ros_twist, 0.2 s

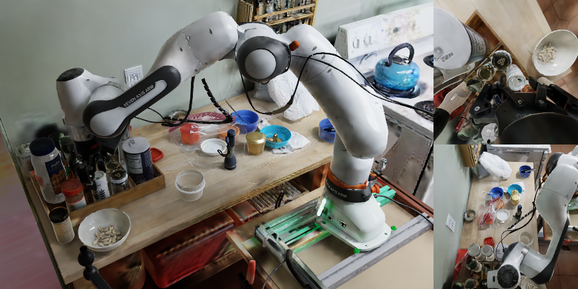R 409 601 104, -2 -1 -100, -76 64 0, 72. Camera -549 781 915, 68 -42 -60, -53 -85 0

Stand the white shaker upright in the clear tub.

twist: {linear: {x: -0.001, y: 0.000, z: -0.028}, angular: {x: 0.00, y: 0.00, z: 0.00}}
gripper: {position: 0.072}
